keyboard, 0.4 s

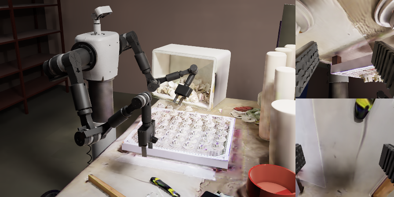R -2 763 1327, 2 100 -2, -34 -1 -94, 80. L 231 832 2196, -50 78 -38, 55 -5 -83, 56. Camera 911, 0 34 94, 100 0 0

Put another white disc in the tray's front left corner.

L> a82 f12 w84 i5 e20 l8
